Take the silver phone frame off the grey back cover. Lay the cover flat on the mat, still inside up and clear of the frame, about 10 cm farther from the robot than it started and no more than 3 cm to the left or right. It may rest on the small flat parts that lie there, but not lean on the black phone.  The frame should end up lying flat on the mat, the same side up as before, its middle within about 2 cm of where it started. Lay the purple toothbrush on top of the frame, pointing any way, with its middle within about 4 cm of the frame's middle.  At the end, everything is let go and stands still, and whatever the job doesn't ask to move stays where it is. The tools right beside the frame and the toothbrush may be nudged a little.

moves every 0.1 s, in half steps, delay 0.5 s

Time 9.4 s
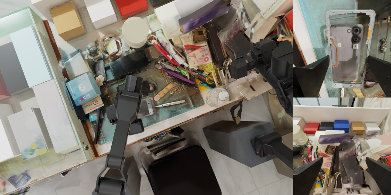C586 R580741307472565571593500537086 L486797257498600495476504597070

hold
hold
L497494497500504500500
L486476490504512505500
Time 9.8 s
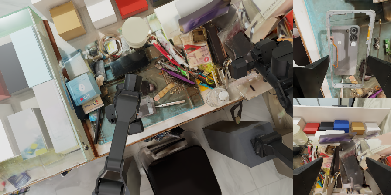C586 R580741307472565571593500537086 L485792257498600495476504597070

L473452477508524512500
L463434464508534518500
L453422454509540522500
L445416442509546527500
L440414434506548530500
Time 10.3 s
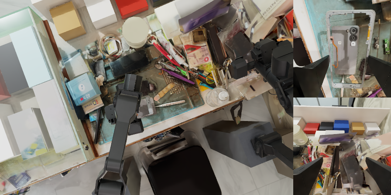C586 R580741307472565571593500537086 L485790257498600497480503598070

L441416429504548532500
L442424427503544533500
L449436430500540532500
L456448439498534526500
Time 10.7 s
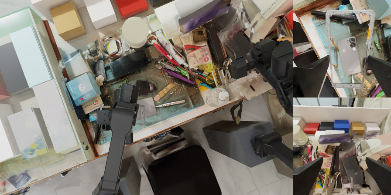C586 R580741307472565571593500537086 L477777250486599504503496600070

L467462450498524520500
L479478469498514513500
L494492487500506506500
hold
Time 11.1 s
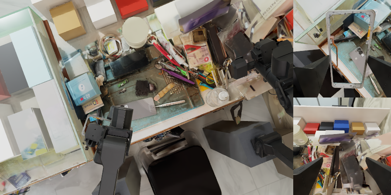C586 R580741307472565571593500537086 L466760236469594515536497593070

hold
hold
hold
hold
